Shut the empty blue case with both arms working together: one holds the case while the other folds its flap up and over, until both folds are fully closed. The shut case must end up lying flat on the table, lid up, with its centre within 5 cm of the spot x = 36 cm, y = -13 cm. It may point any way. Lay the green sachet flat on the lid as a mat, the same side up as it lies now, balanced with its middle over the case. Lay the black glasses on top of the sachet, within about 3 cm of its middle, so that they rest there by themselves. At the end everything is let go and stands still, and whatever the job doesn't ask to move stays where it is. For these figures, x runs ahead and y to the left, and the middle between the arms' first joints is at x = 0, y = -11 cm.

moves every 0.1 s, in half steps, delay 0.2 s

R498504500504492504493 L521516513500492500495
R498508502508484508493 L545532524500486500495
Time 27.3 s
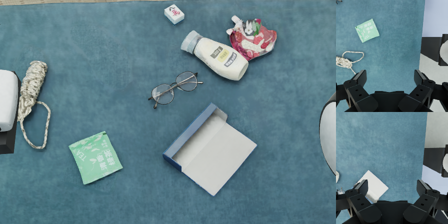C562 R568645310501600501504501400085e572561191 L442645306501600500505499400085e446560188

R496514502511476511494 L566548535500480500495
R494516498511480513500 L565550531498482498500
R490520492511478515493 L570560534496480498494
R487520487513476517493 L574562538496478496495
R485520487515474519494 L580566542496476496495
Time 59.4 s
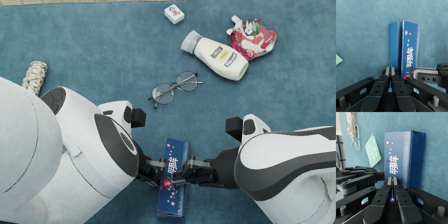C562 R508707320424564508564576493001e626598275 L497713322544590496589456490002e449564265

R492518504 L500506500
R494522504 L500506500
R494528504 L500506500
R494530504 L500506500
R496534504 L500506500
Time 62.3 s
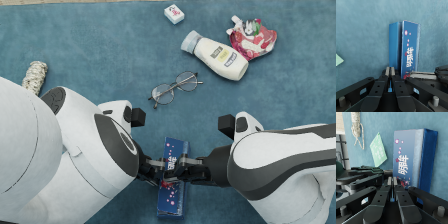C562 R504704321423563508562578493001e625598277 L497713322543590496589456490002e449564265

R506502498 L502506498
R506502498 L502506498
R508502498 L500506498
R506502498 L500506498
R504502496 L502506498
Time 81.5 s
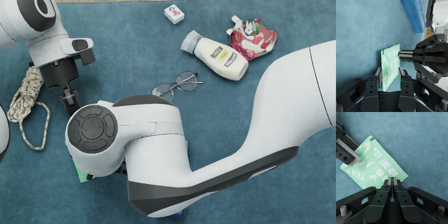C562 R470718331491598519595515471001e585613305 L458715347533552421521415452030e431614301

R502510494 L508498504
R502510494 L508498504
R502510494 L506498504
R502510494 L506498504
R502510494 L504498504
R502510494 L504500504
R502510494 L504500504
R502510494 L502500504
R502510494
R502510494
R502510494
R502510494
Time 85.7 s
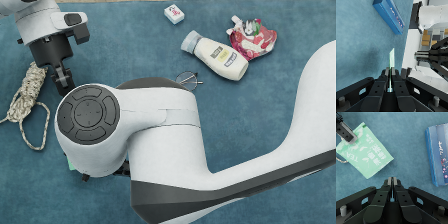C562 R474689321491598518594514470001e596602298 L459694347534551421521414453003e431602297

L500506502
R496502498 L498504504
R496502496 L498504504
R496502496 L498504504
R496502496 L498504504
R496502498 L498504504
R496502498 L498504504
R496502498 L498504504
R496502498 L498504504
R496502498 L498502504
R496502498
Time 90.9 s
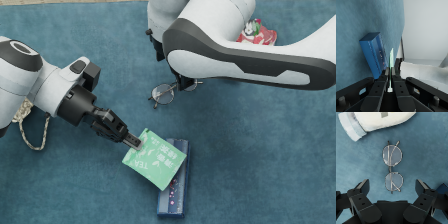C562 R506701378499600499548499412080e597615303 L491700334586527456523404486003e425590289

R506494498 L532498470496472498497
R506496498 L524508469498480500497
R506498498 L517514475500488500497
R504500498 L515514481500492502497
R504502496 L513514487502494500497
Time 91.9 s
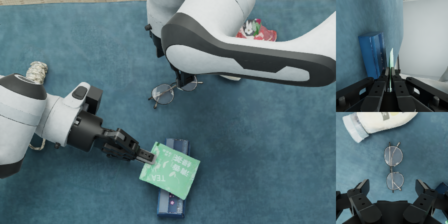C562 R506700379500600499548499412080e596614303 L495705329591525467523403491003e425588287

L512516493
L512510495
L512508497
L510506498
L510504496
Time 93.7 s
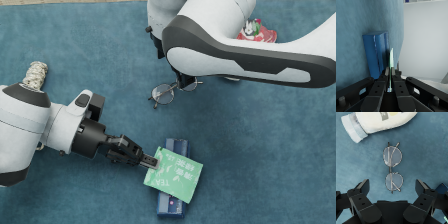C562 R507700378500600500548499412080e597613302 L497708328592524469522403492003e423590288

R508568504500488500500 L494500502500500502526
R510580506500486500500 L492500502498500502516
R502576508502488502500 L492500502498500502527
R494570510502492502500 L490500504498500502516
R484560509502494504500 L486500503498500502513
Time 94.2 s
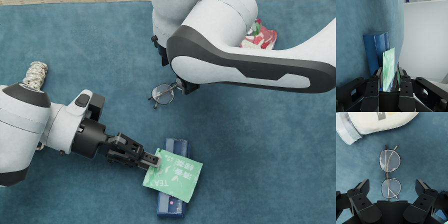C562 R510708378501600499551498414080e597615303 L497708328592524469523403492028e423590288

R480554509502494504500 L482500505
R479546511502494502500 L457498514
R481540511 L435496521
R481532513 L425470524
R481524515 L423444522
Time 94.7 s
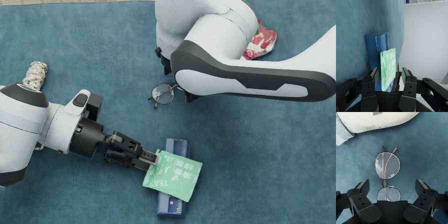C562 R511715377501600499552498415080e597617303 L495708329593524471523403492043e422590288

R481520517 L425422516498508502500
R481520517e496544510 L446434505498510504500
R483520517e498546510 L442432499496510506500
R481518513 L440434495494510508500
R484516505 L436436493492510508500
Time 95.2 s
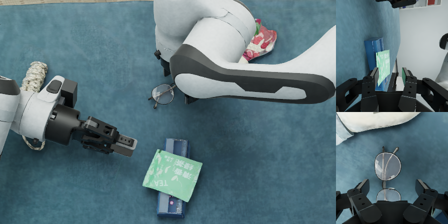C562 R511717378502600500554499416080e597619304 L485700335594522474520403490043e419586284

R490510502 L442448493492508508500
R496504498 L442462491494508506500
R502498498 L445476487494508506500
R504494498 L447484485492510506500
R504492498 L449488485492510506500
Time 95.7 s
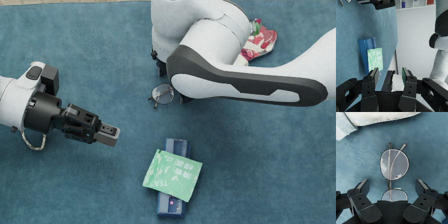C562 R508720379500600499554500416080e596624305 L478691336594523473521403490043e419581280

R504494498 L453488488492508506500
R506496498 L458488490492508506500
R506498498 L461490488492508506500
R506498498 L463490488492510506500
R506498498 L461488488494510508500
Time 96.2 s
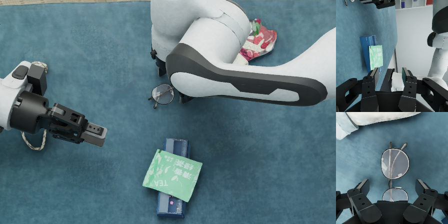C562 R508719379500600499554500416080e596625305 L472690335594522474520403490043e417581279

R506498498 L465490488494510508500
R506498498 L471490489492508508500
R506498498 L475490487492508506500
R506498498 L479492487492508506500
R506498498 L481492487492508506500
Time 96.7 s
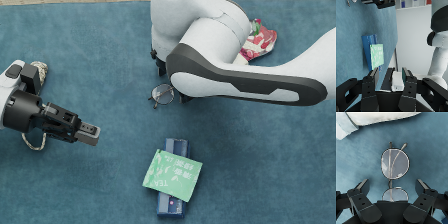C562 R508719379500600499554500416080e596625305 L469689336594523473521403490043e417581278

R506498498 L481492487492508506500
R504498496 L482492491494508506500
R502498496 L488494495496504504500
L494496498
hold
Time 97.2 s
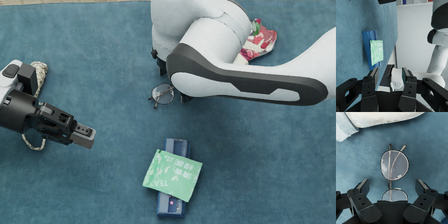C562 R508719379501600500554499416080e596624305 L467688334593523470522403492043e416581278

L504504498
L504504498
L504504498
L504504498
L502504498
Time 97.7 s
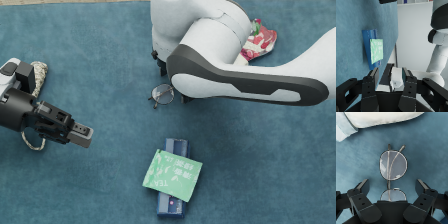C562 R509719379501600500555499416080e597624305 L466688334592524469523403493043e417581278

hold
hold
hold
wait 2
R498502500500502502460
R498502500498502502460
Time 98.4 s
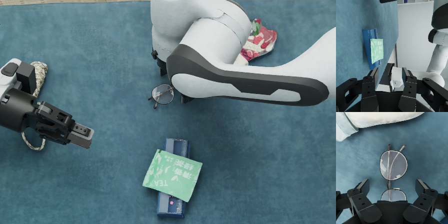C562 R509719379501600500555500416080e597624305 L466688334592524469523403493043e417581278

R500502498498502502460
R500502498498500502460
R498502498498500502460
R498502498500500502464
R498502498500500500477
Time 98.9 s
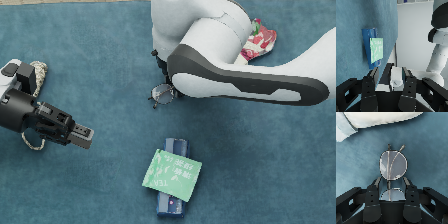C562 R509719379501600500554500416029e597624305 L466688334592524469523403493043e417581278

R498502498500500500477
R498502498500500500477
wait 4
R500462500
R500424500
R500396492
R507378484
R512398455500498494490
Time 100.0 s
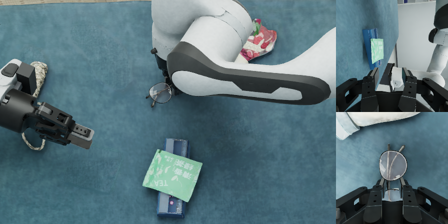C562 R507715379498600499553501415023e597623304 L466688334592524469523403493043e417581278

R514426427500498492490
R516458423500498492490
R516480411500498492490
R515488405500498494490
R513488407
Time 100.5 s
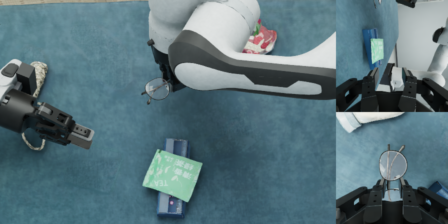C562 R506701371498600499553501415023e602615301 L466688334592524469523403492043e417581278

R511484406
R511482408
R510480414506500496490
R510480414508500496490
R510482414508498496490
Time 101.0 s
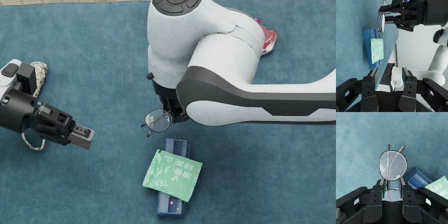C562 R506702352498600496553498416023e609612297 L466688334592524469523403492043e417581278

R510482420508498494490
R510484420510498494490
R510484426510498494490
R509486436512498497490
R510486460512498497490
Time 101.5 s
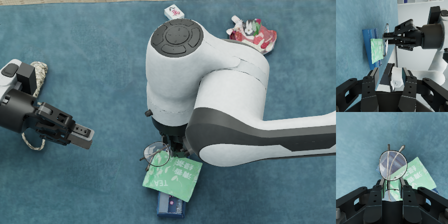C562 R506702333498600494553496415023e614609292 L466688334592524469523403492043e417581278

R511498479512498497490
R510506491512498497490
R508510498512498497490
R508516506512498497490
R507518514510498496490
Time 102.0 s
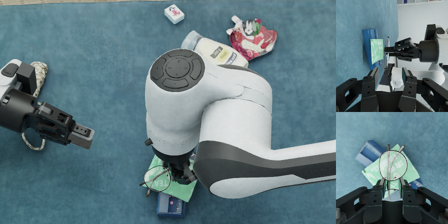C562 R506702322499600495553496415023e617607290 L467688334592524469523403493043e417581278

R507516520510498496490
R505516524510498496490
R501514524512498497490
R499514524512498499490
R497510522510498498490
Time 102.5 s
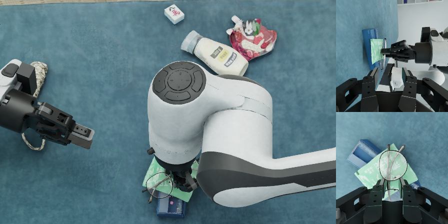C562 R507706321499600495553496415023e617608290 L467688334592524469523403493043e417581278

R497506522510498498490
R495500522510498496490
R495500522510498496490
R495500522510498496490
R497500522510498496490
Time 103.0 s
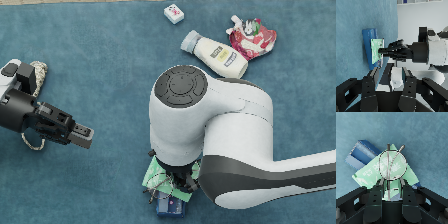C562 R507708321499600495553497415023e617608290 L467688334592524469523403493043e417581278

R497498520508498496490
R499498516506498498490
R501498514
R503498512
R502500510
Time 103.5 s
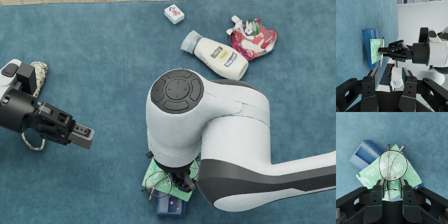C562 R506708322499600499554500416023e616608290 L467688334592524469523403493043e417581278

R502500506
hold
hold
hold
hold
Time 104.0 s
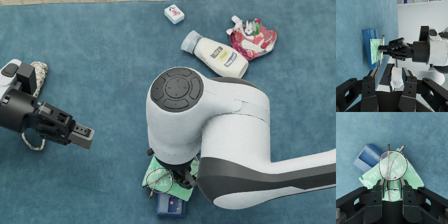C562 R507708324500600500554500416023e616607290 L467688334592524469523403493043e417581278

R498500498498500500528
R500500498498500500528
R500500498498500500528
R500500498498500500518
R500500498498500500505
hold
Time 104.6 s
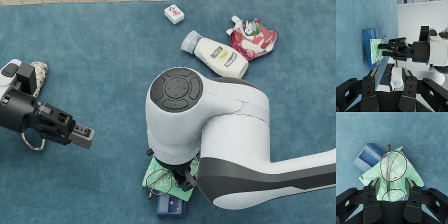C562 R507708324500600500554500416048e616607291 L467688334592524469523403493043e417581278

hold
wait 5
R500476498
R500454498
R500412500
R504378502
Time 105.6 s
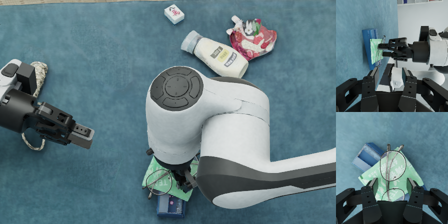C562 R506707323500600499554499416051e616607290 L467688334592524469523403493043e417581278

R512354505
R518344505506500496500
R522390505506500496500
R522438505504500494500
R522480503504500494500e503472480
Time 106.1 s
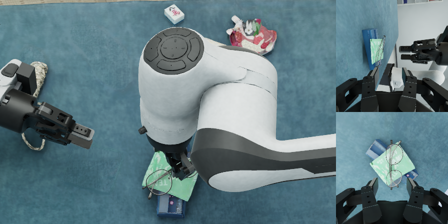C562 R504686323498600498554499416051e617602287 L467688334592524469523403493043e417581278

R520500501
R518502503
R518502503
R518500501
R514500501
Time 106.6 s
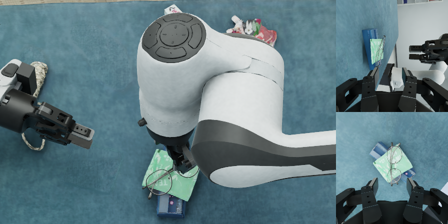C562 R505680323499600499554500416051e618599285 L467688334592524469523403493043e417581278

R510500498
R504500496
R500498494
R496498494
R496496496
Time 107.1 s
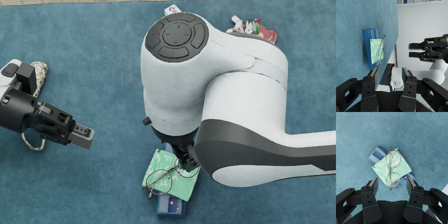C562 R507681324501600500554499416051e618598283 L467688334592524469523403493043e417581278

R496496500
R496496500
hold
hold
hold
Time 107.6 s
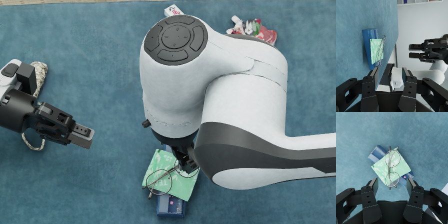C562 R507680323501600500554500416051e618597283 L467688334592524469523403493043e417581278

hold
hold
hold
hold
hold
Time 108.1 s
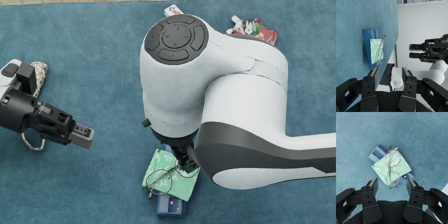C562 R507680323501600500554500416051e618597283 L467688334592524469523403493043e417581278

hold
hold
hold
hold
hold
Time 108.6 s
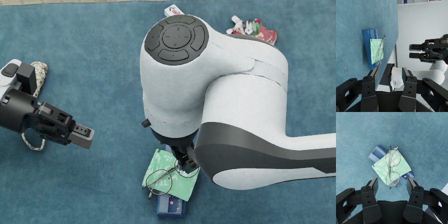C562 R507680323501600500554500416051e618597283 L467688334592524469523403493043e417581278

hold
hold
hold
hold
hold
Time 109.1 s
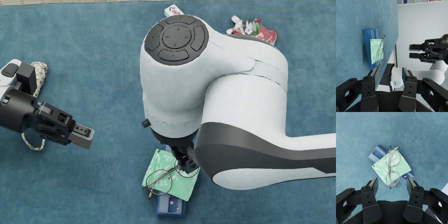C562 R507680323501600500554500416051e618597283 L467688334592524469523403493043e417581278

done
